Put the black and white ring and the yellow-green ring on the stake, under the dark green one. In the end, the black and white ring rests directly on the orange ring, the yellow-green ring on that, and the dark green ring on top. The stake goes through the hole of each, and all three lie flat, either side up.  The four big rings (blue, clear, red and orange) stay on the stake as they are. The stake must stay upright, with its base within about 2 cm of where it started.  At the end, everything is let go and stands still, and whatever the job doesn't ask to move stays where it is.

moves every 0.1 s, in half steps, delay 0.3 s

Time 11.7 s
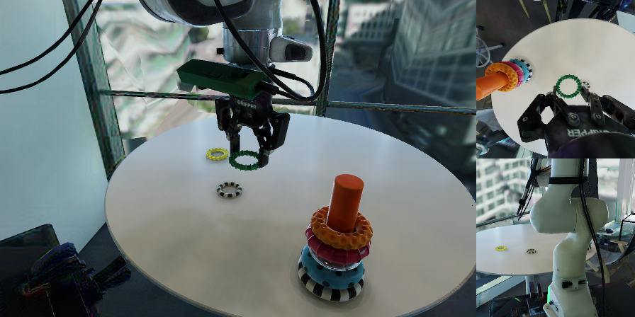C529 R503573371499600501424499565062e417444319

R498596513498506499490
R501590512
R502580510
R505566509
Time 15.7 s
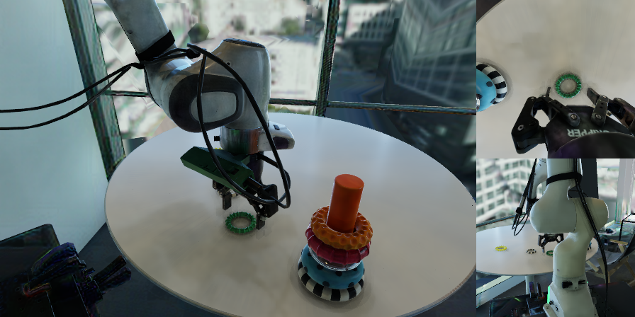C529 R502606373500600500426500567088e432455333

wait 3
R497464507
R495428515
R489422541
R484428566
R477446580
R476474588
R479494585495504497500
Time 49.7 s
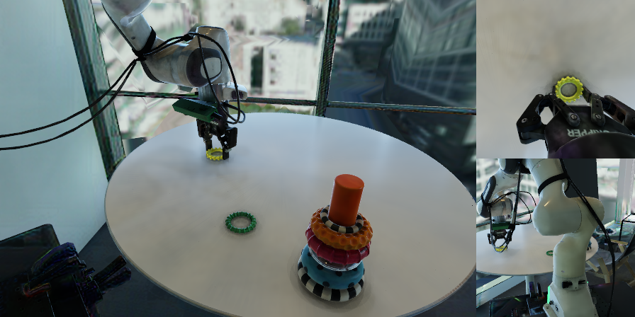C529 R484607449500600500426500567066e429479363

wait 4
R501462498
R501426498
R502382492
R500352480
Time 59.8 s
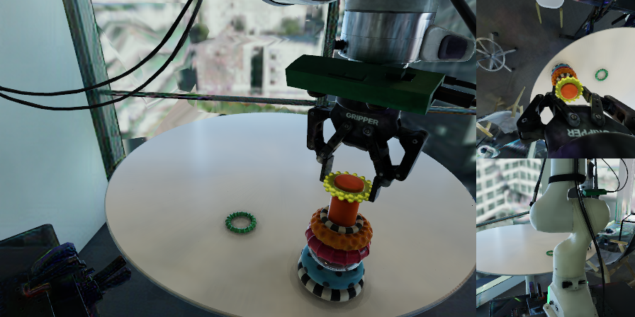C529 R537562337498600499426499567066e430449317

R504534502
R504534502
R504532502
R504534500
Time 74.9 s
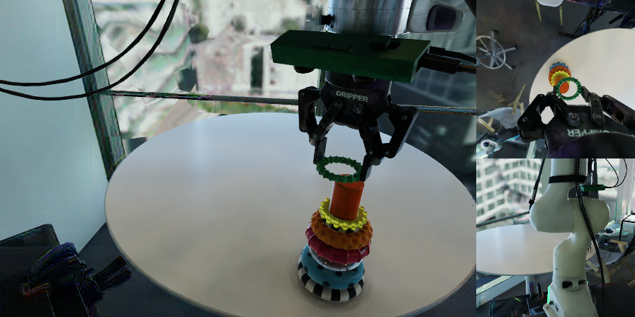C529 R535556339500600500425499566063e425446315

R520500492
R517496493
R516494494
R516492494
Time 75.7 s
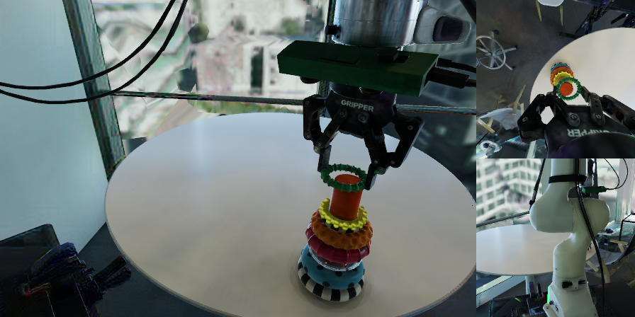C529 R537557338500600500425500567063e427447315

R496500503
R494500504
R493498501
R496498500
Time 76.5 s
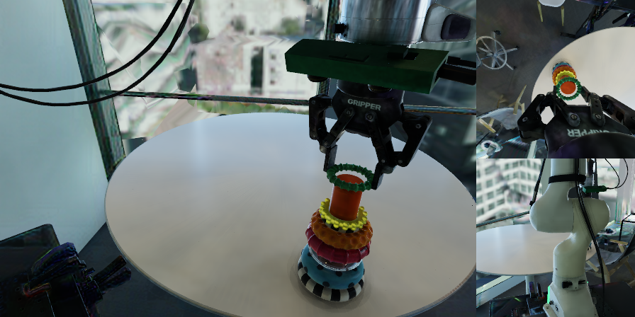C529 R538557338500600499425500566063e428448316

hold
R502504501
R504508502
R505512503
R505518503
R505522503
R508522502
R508522502
R508524502
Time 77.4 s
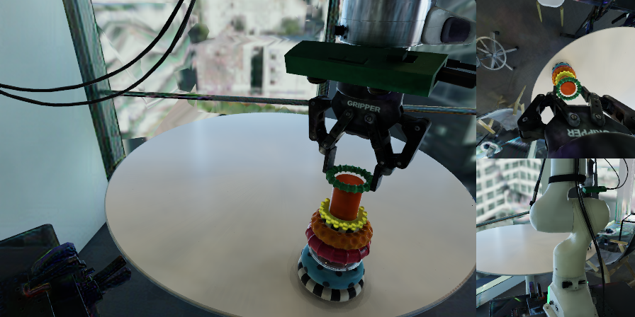C529 R537558338499600499426500567063e428448316

R508522502
R508524502
R506526501
R506526501
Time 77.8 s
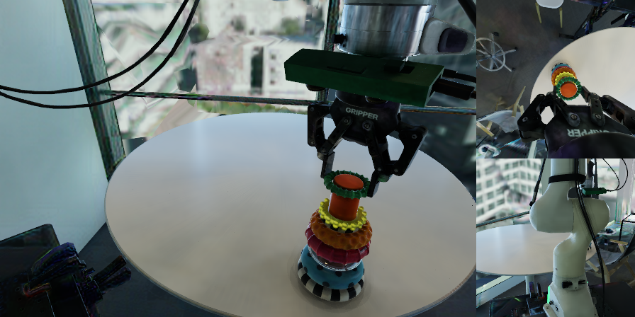C529 R537561338498600499426499567063e429449317

R504526500
R502528501
R502526501
R500528500
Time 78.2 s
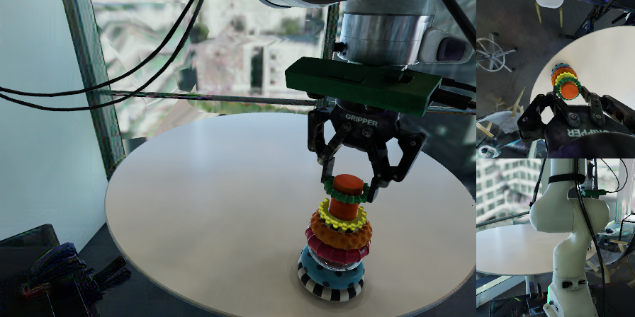C529 R538563338498600499426499567063e430449318

R500528500
R500526500
R500528500
R500528500
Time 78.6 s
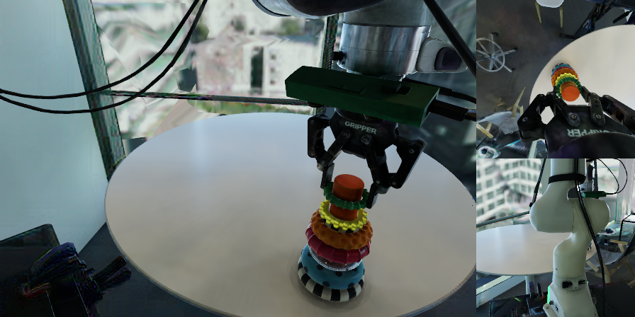C529 R538565338498600499426499567063e431450318

R499528502
R499522502
R499518502
R499514502
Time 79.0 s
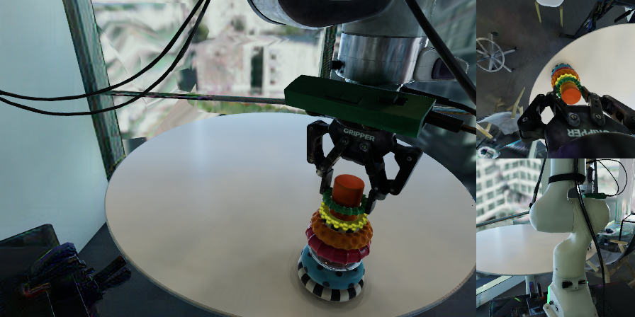C529 R538568338498600499426499567063e432450319

R499512502
R499512502
R499512502
R497510501
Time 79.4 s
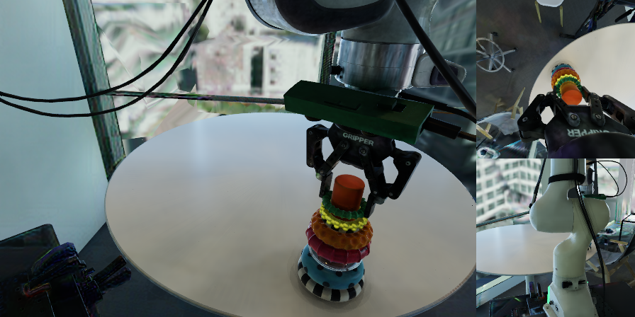C529 R538569338498600499426499567063e432451319

R497506501
hold
hold
hold
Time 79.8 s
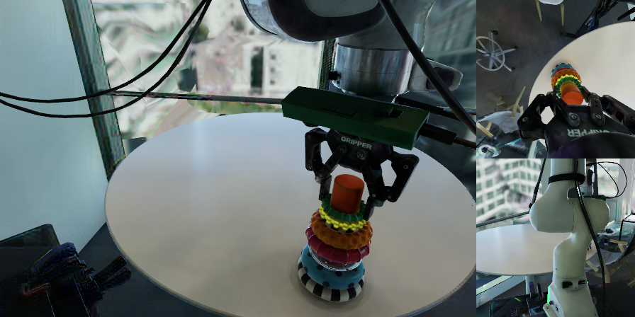C529 R538570338500600499426500567063e432451319

hold
hold
hold
hold
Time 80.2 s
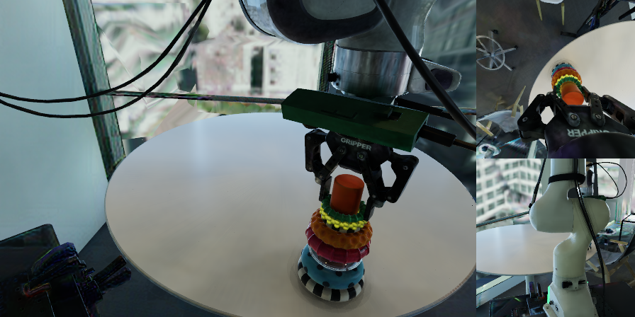C529 R538570338500600499425500567063e432451319

hold
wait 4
R502498501500500500525
R502498501500500500525
R502498501500500500525
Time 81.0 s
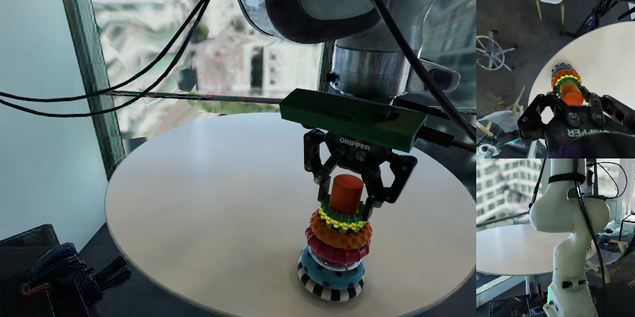C529 R537570338500600499425500567063e432450318

R500498500500500500518
R500498500500500500510
hold
hold
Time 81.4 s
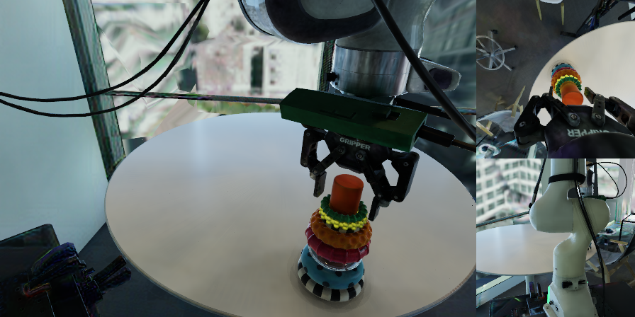C529 R537570338500600500425500567087e432450318

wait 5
R500466500
R500432500
R500398500
R501374498
R501366494
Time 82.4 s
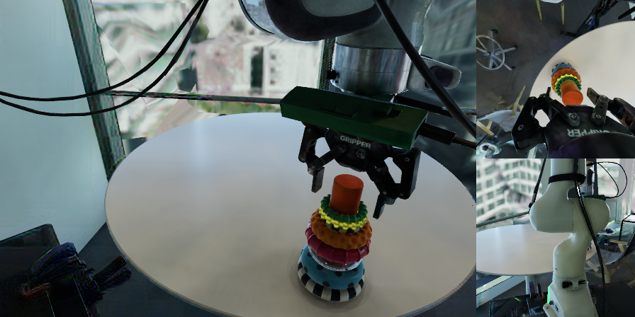C529 R537566338500600501425500567088e429449317

R502370490
R503412488495504502500
R504452486493506501500
R507486486492506503500
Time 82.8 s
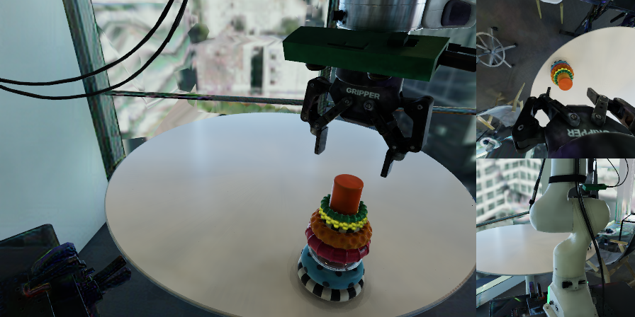C529 R537547340501600503424499565088e424446314

R507504486492506503500
R508506488492506503500
R510506489490506502500
R511504492492506503500
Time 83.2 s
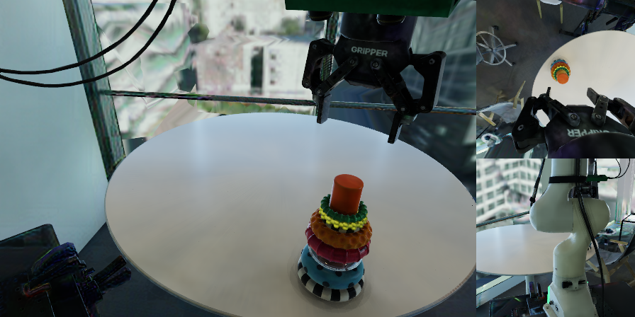C529 R536542339501600504424498565088e422445312

R511502496495504502500
R509500500
R505498503
hold
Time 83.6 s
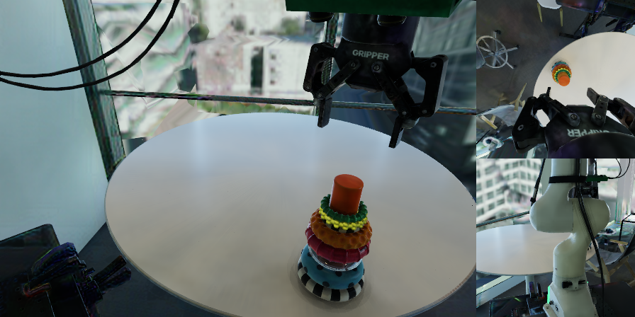C529 R537543338500600501425499567088e423445313

hold
hold
hold
hold
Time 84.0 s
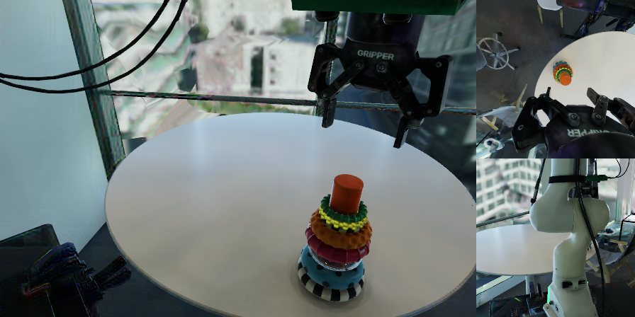C529 R538543338500600500426500567088e424446313

hold
hold
hold
hold
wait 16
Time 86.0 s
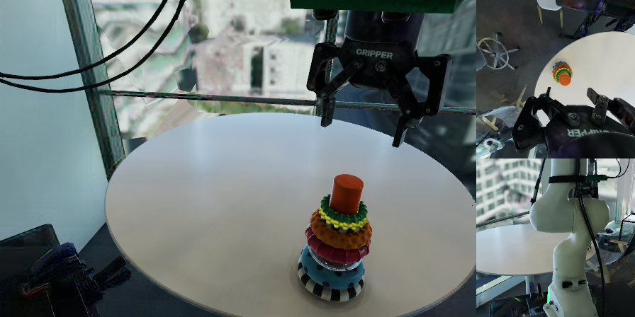C529 R537543338499600500426500567088e423446313

done
